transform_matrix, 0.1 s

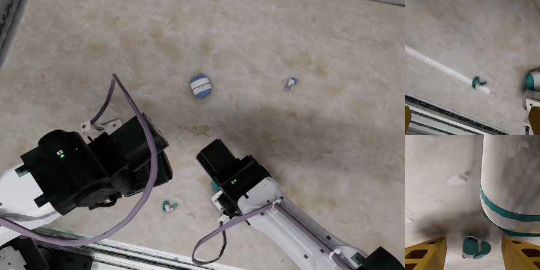R 267 -107 13, 32 -28 -91, 65 76 -1, 43. L 198 134 150, 10 -6 -99, 54 -84 11, 91. Camera 151 -7 779, 24 6 -97, 21 -98 -1
right matrix: -0.690 0.649 0.320 0.267 0.586 0.761 -0.279 -0.107 -0.425 -0.005 -0.905 0.013; gripper: 0.043
left matrix: 0.838 0.537 0.096 0.198 0.543 -0.837 -0.065 0.134 0.046 0.107 -0.993 0.150; gripper: 0.091

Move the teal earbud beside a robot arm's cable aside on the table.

right matrix: -0.690 0.649 0.320 0.268 0.586 0.761 -0.279 -0.106 -0.425 -0.005 -0.905 0.013; gripper: 0.038
left matrix: 0.838 0.537 0.096 0.198 0.544 -0.837 -0.064 0.134 0.046 0.106 -0.993 0.150
